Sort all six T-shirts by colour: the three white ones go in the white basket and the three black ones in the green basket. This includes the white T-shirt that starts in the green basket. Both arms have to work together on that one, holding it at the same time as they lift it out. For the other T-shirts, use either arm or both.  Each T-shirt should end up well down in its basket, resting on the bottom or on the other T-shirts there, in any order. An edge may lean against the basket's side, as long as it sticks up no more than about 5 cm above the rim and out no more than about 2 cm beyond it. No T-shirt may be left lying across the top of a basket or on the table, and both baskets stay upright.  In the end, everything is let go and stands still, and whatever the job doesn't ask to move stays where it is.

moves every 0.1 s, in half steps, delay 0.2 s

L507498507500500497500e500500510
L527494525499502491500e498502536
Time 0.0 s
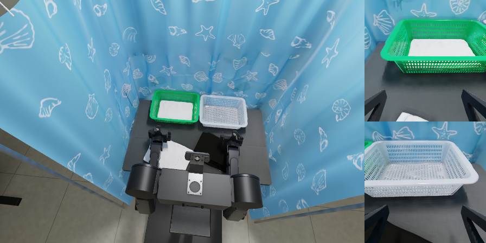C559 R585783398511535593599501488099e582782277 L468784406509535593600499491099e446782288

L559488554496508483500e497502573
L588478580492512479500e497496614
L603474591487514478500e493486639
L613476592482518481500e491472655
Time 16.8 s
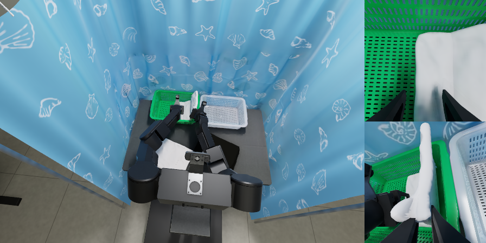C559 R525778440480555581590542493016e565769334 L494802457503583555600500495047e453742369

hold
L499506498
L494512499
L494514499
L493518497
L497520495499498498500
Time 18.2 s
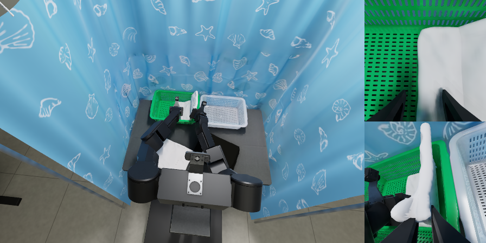C559 R525778440480555581590542493016e565769334 L493808458502583556600502494047e454743369

L500500500
hold
hold
L500506500500500500460
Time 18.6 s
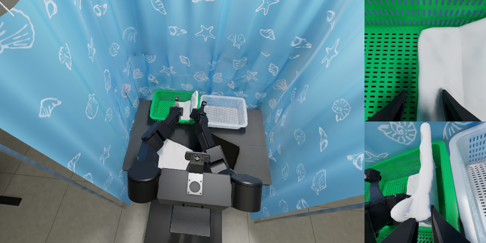C559 R525778440480555581590542493016e565769334 L493808458502583556600501494047e455743369

L500512500500500500460
L496514501500498500466
L496510498497498500486
L497512495497498500492
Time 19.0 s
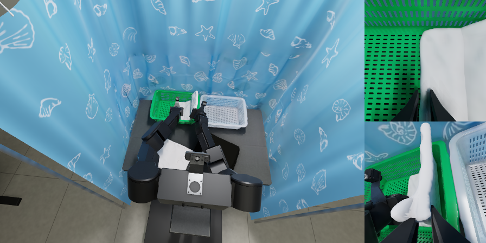C559 R525778440480555581590542493015e565769334 L494808459503582557600502493012e455743369

L497510495497498500492
L495510493497498500492
L497510495
L497510495
L497510495
L497510495
L497510495
L497510495
R500498500 L494500495498498497492
R502496499 L492492496497500495492
R503490500 L486464498495500486492
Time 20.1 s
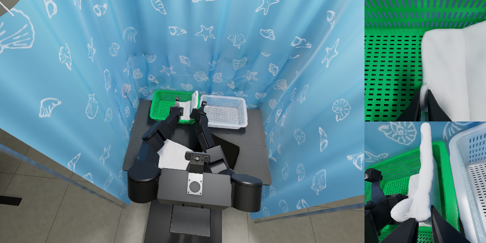C559 R525778440480555581590542493015e565769334 L494808459502582558600502493009e455743369

R504482502e522490514 L477438502496498481492
R507474503504500502490e529488517 L468410510501498477492
R510462508 L472394512502498474492
R509452509506500501490 L473380514503500473492
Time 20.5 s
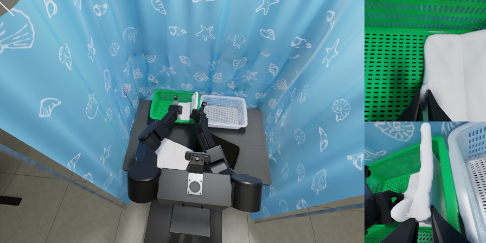C559 R525779439480557580590543491015e566769334 L492802457509584553600493493009e449742369

R506446508508500501490 L474376516505500472492
R512436511512502504490 L478364518508500473492
R521436510512502504490e533486516 L480360517509500471492
R547436504512504504490e552488508 L505364511511500470492
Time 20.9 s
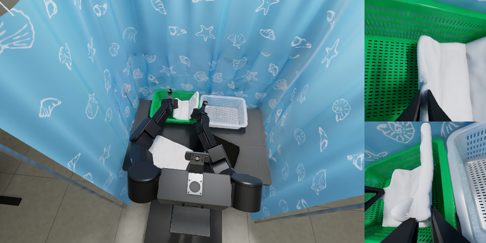C559 R526775439479557579589544491015e569768335 L488785457524583551597476494009e438740367

R574434502516504501490 L526372506510498469492
R600450493512504504490 L575406499509500471492
R621468488510504503490 L603440494507500475492
R637488482506506501490 L635472484502504479492
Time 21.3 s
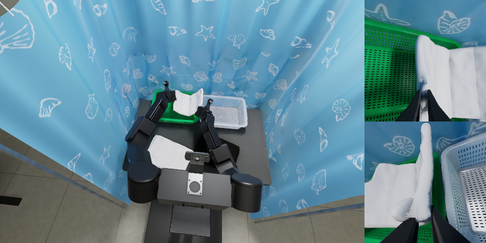C559 R535767438478553582588547493015e577767335 L490764458538576553591458495009e434738367

R636500478 L636482481500504478492
R630494480 L625488483501502480492
R631488481504504502490 L621492484498502480492
R630496480 L618502483496502481492
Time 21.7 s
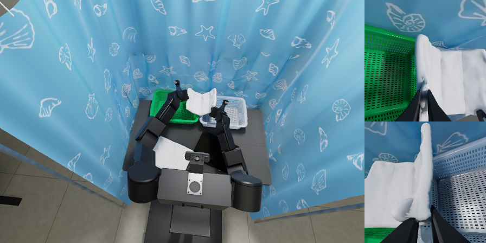C559 R558765436479551584587548493015e592767328 L515758456548569555584447493009e447740370

R630504480 L615506483495500482492
R605518483 L599528484494500487492
R586534486497504500490e529498468 L584548488494502492492
R548556491493504500490e507506475 L550572492493502500492
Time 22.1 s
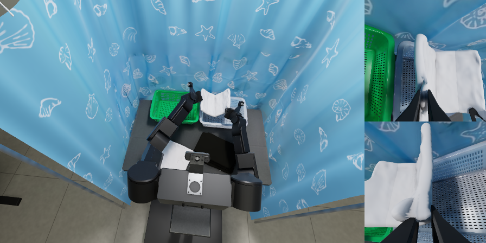C559 R583763432478548585587549495015e606765320 L542758452557562554577437491009e464743370

R527562493493502500490 L529586492491500504492
R508562497494500499490 L514588495493500507492
R505562497494500499490 L514588492494502509492e516496501
R502560496493500497490 L514580492494502509492e517492503
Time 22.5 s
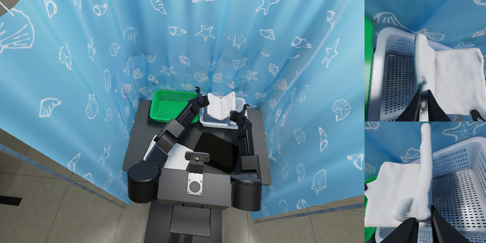C559 R589771432479550584587549493015e608765316 L549769452557563553577437492009e472743369

R498556497493500497490 L511572495495502511492
R500542500 L515550497496502505492
R502536499 L515538497
R500526500 L509522499500502503492
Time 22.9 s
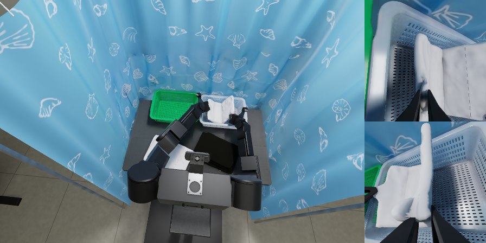C559 R589781431479553582588547493015e608766315 L552786450554568550580441493009e476743369

R498520501 L508514497
R497510502 L507500500e504484509
R498506501 L508494501e502486510
R500504503 L501490504500502503514
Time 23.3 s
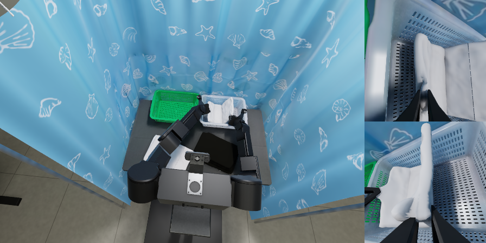C559 R589784431479553582588547492015e608766315 L552790450553569550581442494009e478743369

L496494505500500503514
L492468503504498499518
L488444501509496499508
R503502500499500506490 L492424499514498495506
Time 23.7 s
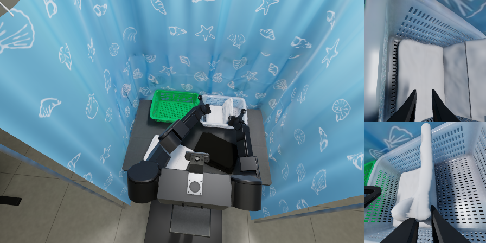C559 R589785431479553582588547492015e608766315 L553790449551571549582444495024e477742370

R507500500499500513490 L480436499510496498500
R513498498500500517490 L483456497506498498500e466500504
R516498499500502514490 L487468499506500498500e473494507
R514500500501502509490 L490480502
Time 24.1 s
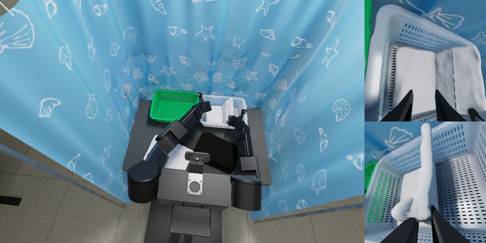C559 R589785431476552582586551493015e607766315 L552779449552567553581442494029e474743369

R510498500 L489484508
R506500498 L491488509
R506500498 L491490509
R506498498 L491490509
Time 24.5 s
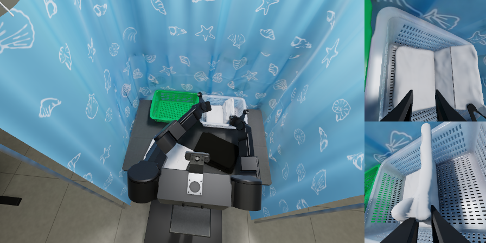C559 R590784431474551582583555493015e607766314 L551777448552567554581442493029e472743370

R506500498 L493490507
R504500499 L495490506
L500494503
hold
hold
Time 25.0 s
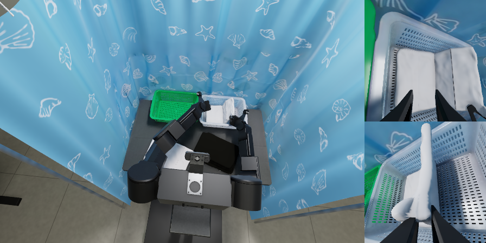C559 R590784431473550582583556493015e607766314 L550776449552566554581442492029e471742370

hold
R500500500500500500514 L487496453505508514517
R500498500500500500505 L473492406510516528517
R501492494499500498521 L477496377516524530522
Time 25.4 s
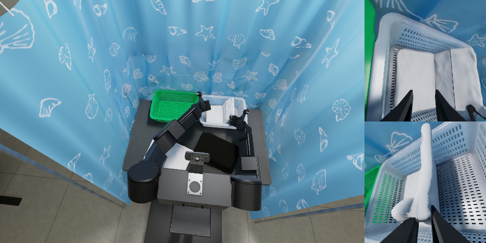C559 R590784431473550582583556493016e607766314 L550776448550567554583444492032e470743370

R502486489499500498516 L486510365515526529514
R506456459500500490516 L493524368515528529513
R512426433502500482507 L490536375515526529507
R506404439508500470500 L487562380511522529500
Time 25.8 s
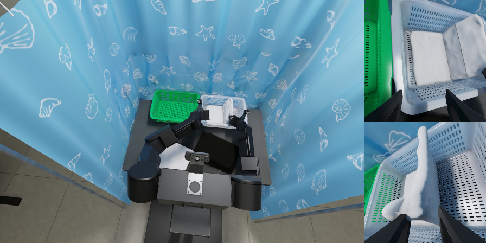C559 R591784429474552581582556490037e608766313 L543776427541572555591465478058e459746367

R493400459512502465500 L489576383511522529500
R472416485513500469496 L491574396508518526500
R463440496510500473500 L491570406506516523500
R473464504506500481495 L492548437506512515500
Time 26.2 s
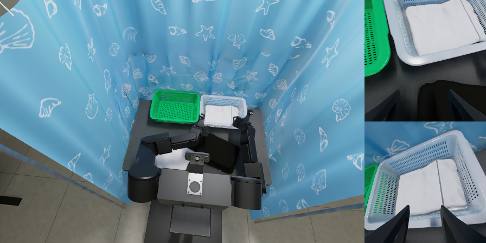C559 R595770420489555583591539486041e612766307 L540786407533574558592488463063e453749365

R476464507506498488500 L495536455502508510500
R487468509505498494500 L495516479
R489474508506496498500 L499510488
R490480507 L498506494
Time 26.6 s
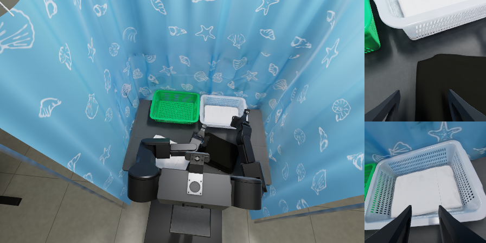C559 R592767419496555584595529485036e613765308 L538794396530575559590498456063e453751363

R491482504 L498506494
R491482504 L498506494
R491482504 L498506494
R491484504 L498506494
R493488505 L499504496
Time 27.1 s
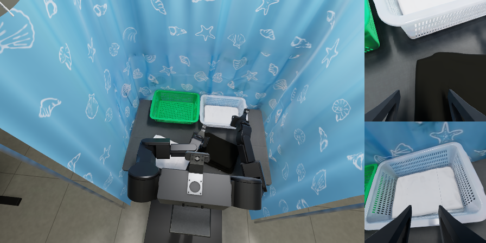C559 R592766419496554584595529486036e613765309 L538794396530575559590499456063e454751363

R498494501
hold
hold
hold
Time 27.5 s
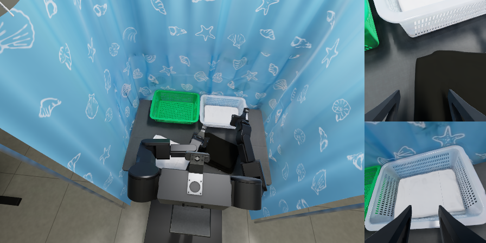C559 R591764419495553585595529487036e613765309 L538795395530575559590499456063e453752362

hold
L500506500
L498512501
L497516502
L493516505
L491518509
L491518509
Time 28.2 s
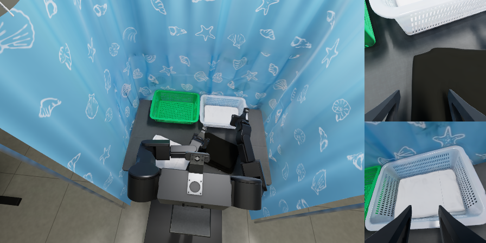C559 R591764419495553585595529487036e613765310 L539796394531575558589498455063e453753361

L491518509
L492518510
L492518510
L491520509
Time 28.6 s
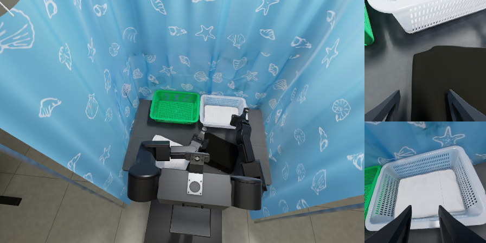C559 R591764419495553585595529487036e613765310 L539798394531575559589499455063e453754360

L493520507
L495518506
L495518506
L497518507
